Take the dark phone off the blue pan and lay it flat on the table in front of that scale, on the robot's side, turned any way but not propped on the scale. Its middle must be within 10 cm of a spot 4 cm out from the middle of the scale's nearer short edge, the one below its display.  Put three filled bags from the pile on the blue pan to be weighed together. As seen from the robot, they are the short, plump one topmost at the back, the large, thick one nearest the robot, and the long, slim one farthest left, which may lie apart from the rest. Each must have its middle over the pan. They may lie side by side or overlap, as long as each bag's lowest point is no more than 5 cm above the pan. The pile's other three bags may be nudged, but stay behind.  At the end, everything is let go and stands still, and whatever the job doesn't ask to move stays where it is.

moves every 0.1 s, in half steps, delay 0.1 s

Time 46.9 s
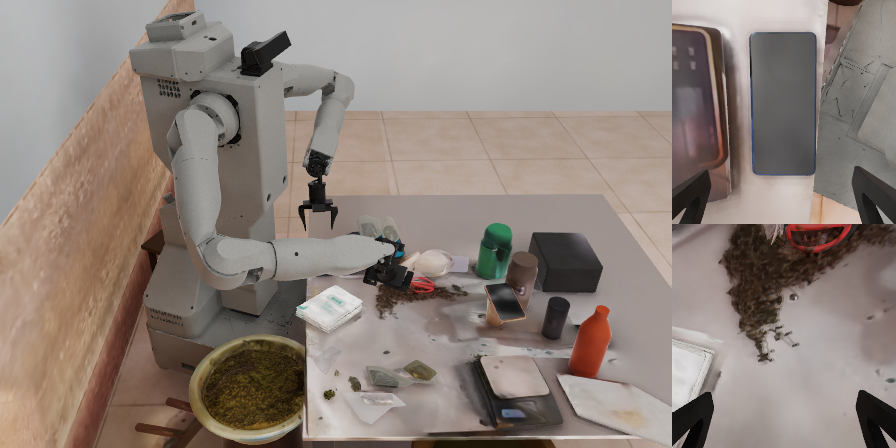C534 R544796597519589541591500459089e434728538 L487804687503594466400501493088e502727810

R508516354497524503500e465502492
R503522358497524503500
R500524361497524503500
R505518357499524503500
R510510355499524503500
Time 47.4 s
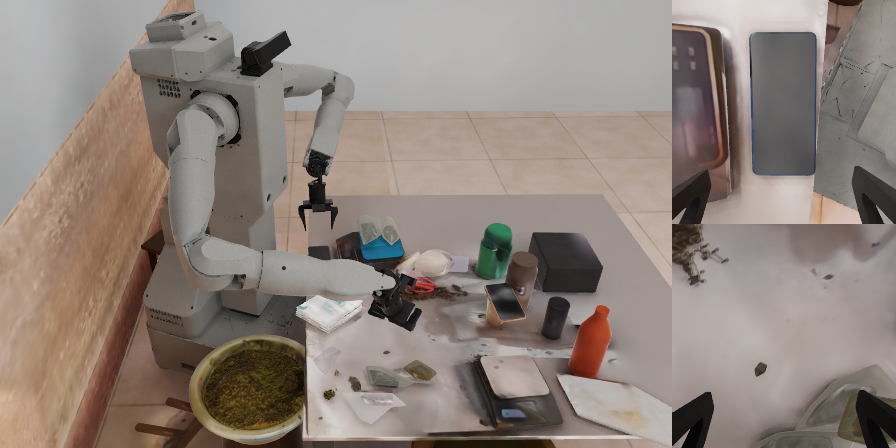C534 R547799562525590534581500441089e428727536 L487804687503594466400501493088e502727810

R518518382499518503500
R528526409498514501500e530520517
R536528453500508500500e538526522
R533534492
R513532512
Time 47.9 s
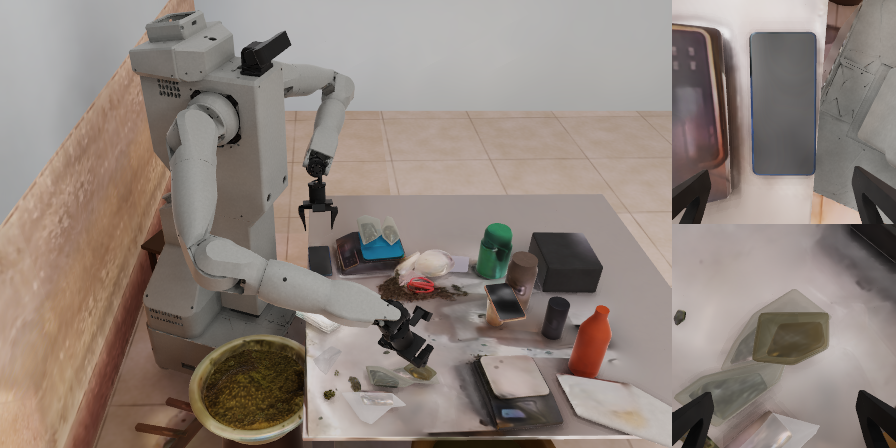C534 R553802535530591529572498431089e431728538 L487804687503594466400501493088e502727810

R505516509
R499504503
R497502497
R497502497
R497502499
hold
R509516501
R520532503
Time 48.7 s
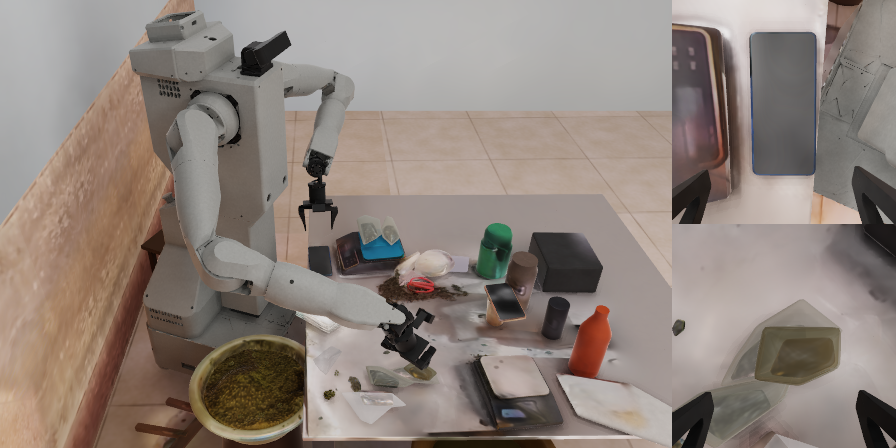C534 R554806538529591531573500431089e435730540 L487804687503594466400501493088e502727810

R531548508
R535558525
R530554529
R521548527
R511538519
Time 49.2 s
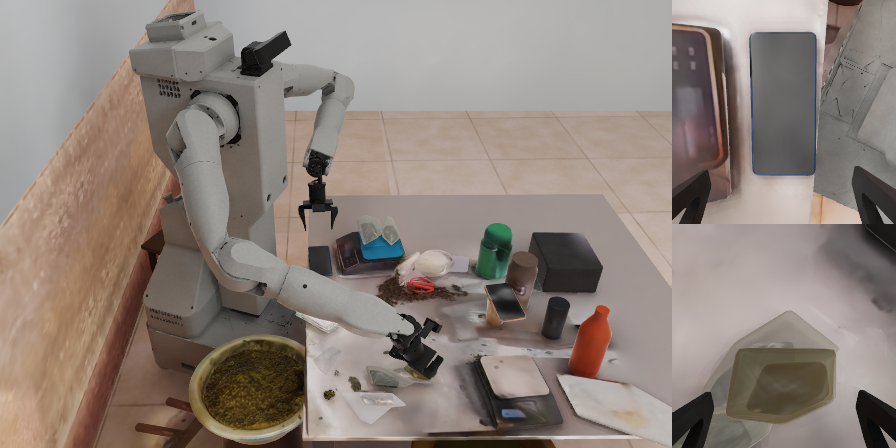C534 R560816540529591531573500432089e443735545 L487804687503594466400501493088e502727810

R507532512
R502518506500500500460
R501506502500500500460
R499502503500500500461
R501502502500500500476
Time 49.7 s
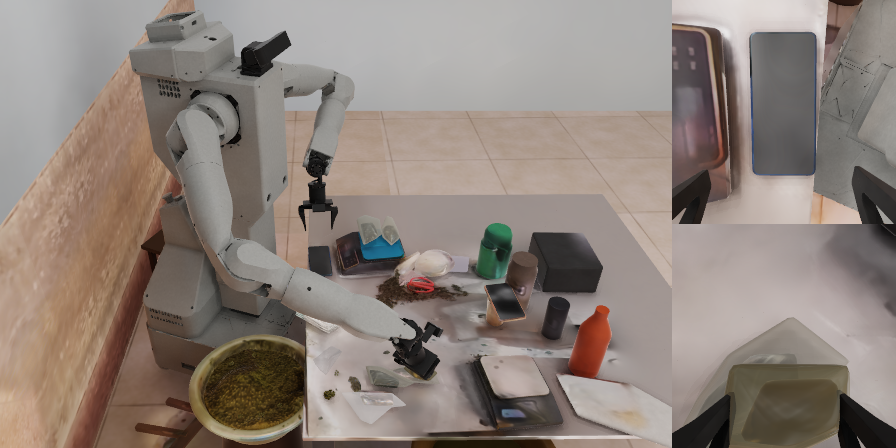C534 R561820541529591531573500431060e445737548 L487804687503594466400501493088e502727810

R501502504500500500476
R501502504500500500476
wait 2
R500478500
R500456500
R501416502
R502382495
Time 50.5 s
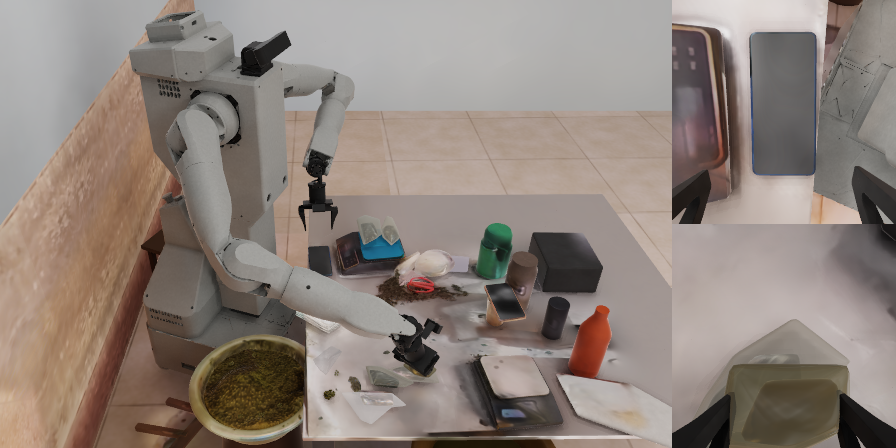C534 R560817542527591531573501432060e444735546 L487804687503594466400501493088e502727810

R503374531499492496490
R500384570499486496490
R490434617501476497490
R486476642502472499490e496516506
R482502647501472502490e506528515
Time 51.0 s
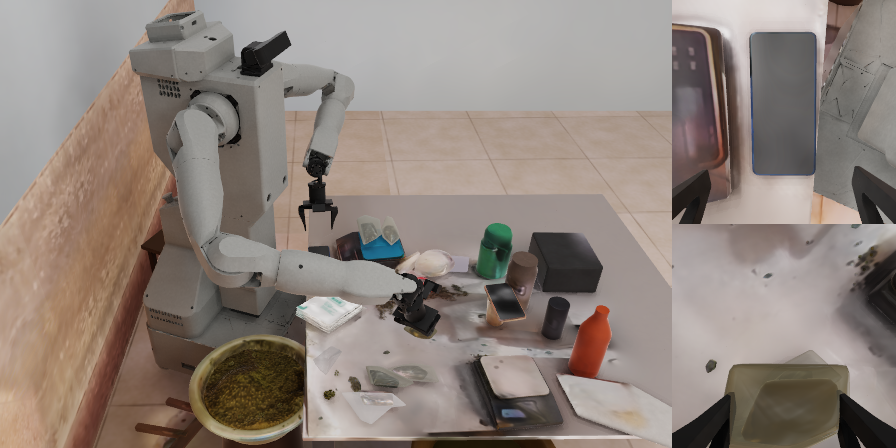C534 R560793556526591533579499439060e439728540 L487804687503594466400501493088e502727810

R479510651501474504490
R484504651503472501490
R487496650502472499490
R489492647502472499490
R489492647500472500490
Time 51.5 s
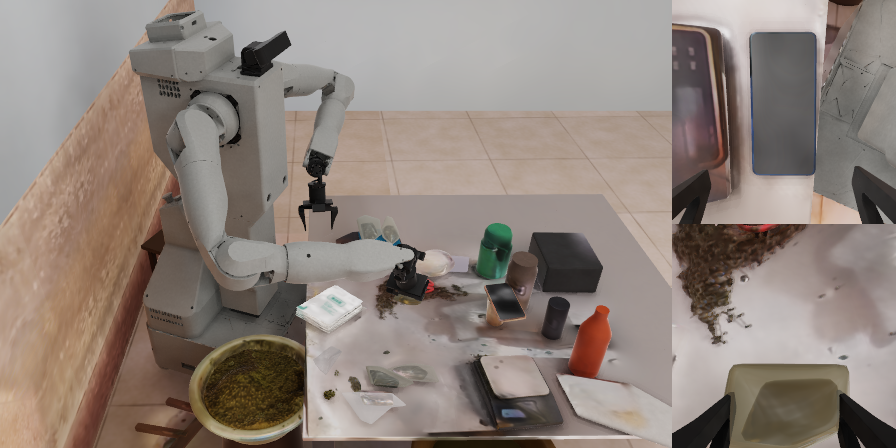C534 R556795592517591538591500459060e443733545 L487804687503594466400501493088e502727810

R487494648500472500490e542530540
R489490649502472499490e546532545
R489492654504474499490
R485496650502474499490
R485496650500472500490
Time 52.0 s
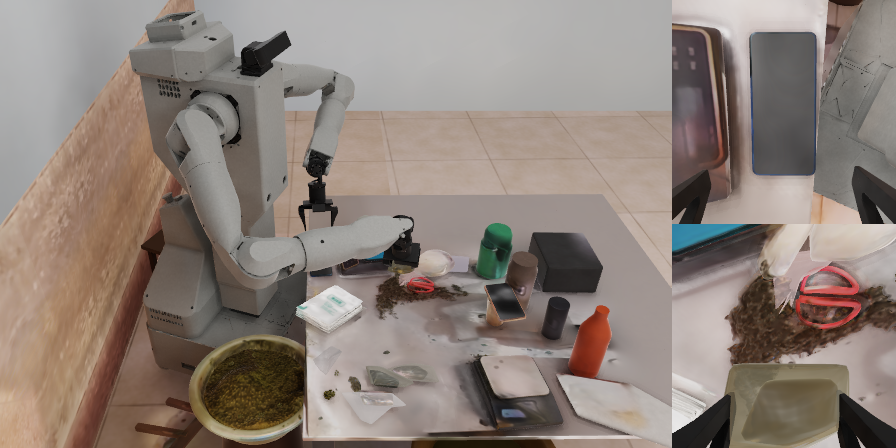C534 R553795627508591541598500480060e453739554 L487804687503594466400501493088e502727810

R487490650500472500490
R493484648501472497490
R492484650502472499490e565522578
R494508628502478499490e552528577
R492536610502482499490
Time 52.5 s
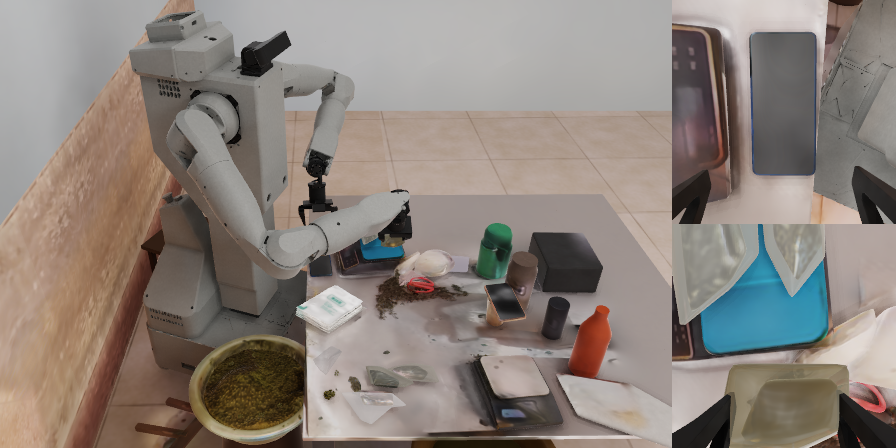C534 R550794661498591541600500503060e467743568 L487804687503594466400501493088e502727810

R493554560500490500490
R494562517
R500546496
R504530492
R502512499
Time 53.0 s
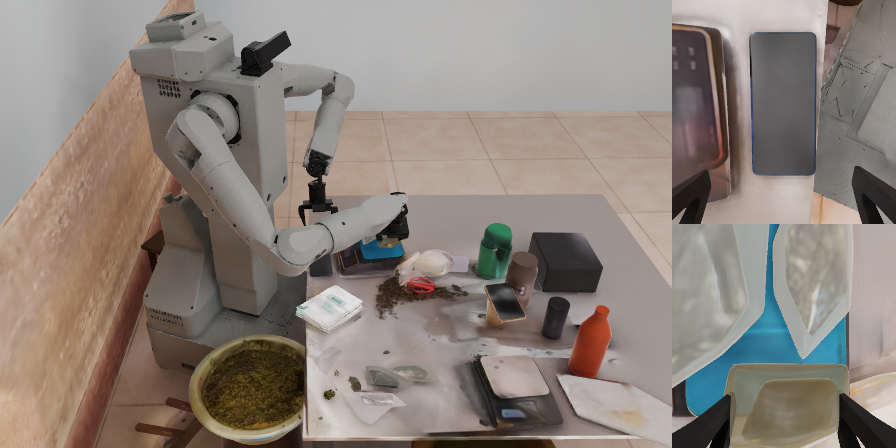C534 R548806672495591541600501510060e470748577 L487804687503594466400501493088e502727810

R503504497
R503504497
R503504497
R503504497
R503504497
R501504497
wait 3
R500500500500500500531
R498498501500500500531
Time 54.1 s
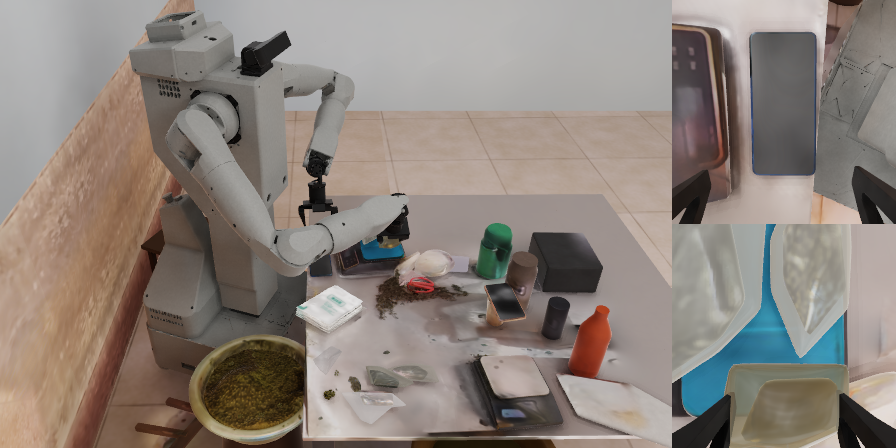C534 R548806672496591541600500510062e470748577 L487804687503594466400501493088e502727810

R499478496500500500526
R497454497501498502506
R500420489
R507392478
R513384461
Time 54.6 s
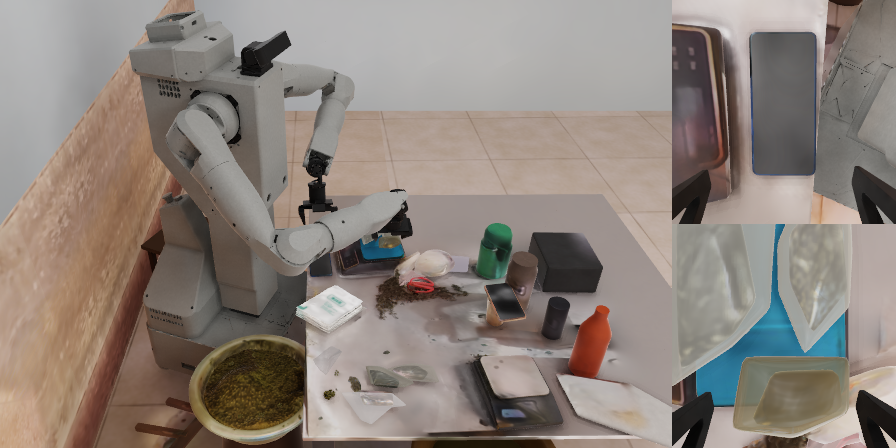C534 R548800671495591541599501510089e470746575 L487804687503594466400501493088e502727810

R514394450
R507426455
R502450465
R496472484
R493484498
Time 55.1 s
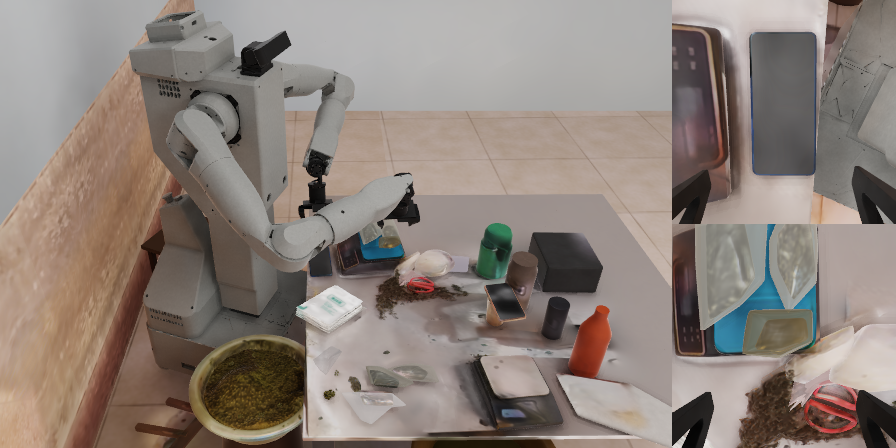C534 R551782660497591540600499509089e471737567 L487804687503594466400501493088e502727810

R495488504
R494488507
R496488506
R497492503
R500494500
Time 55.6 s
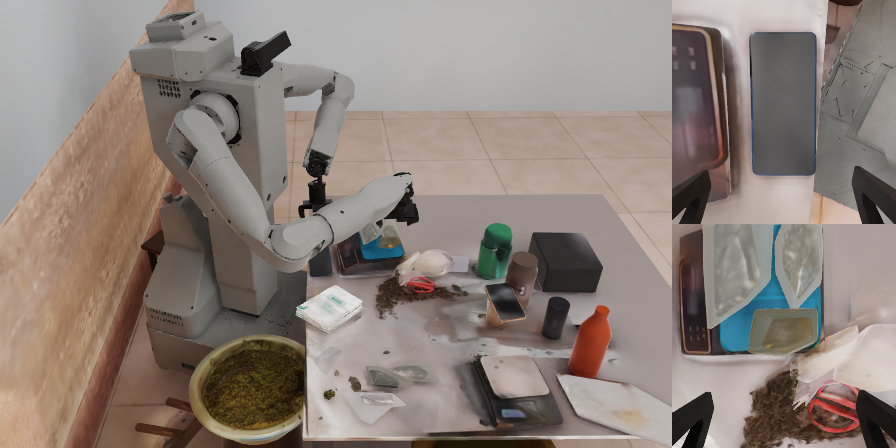C534 R550781660496591541600500509089e471737566 L487804687503594466400501493088e502727810

R499496503
hold
hold
hold
hold
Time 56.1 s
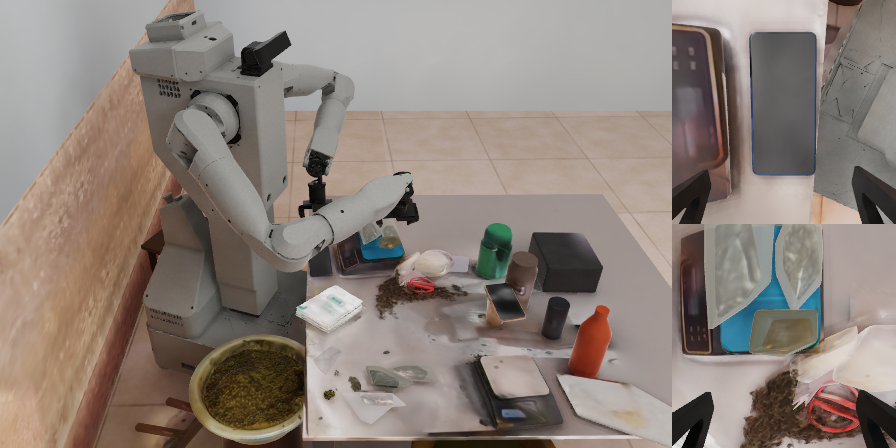C534 R550781660496591541600500510089e471737566 L487804687503594466400501493088e502727810

hold
hold
hold
hold
hold
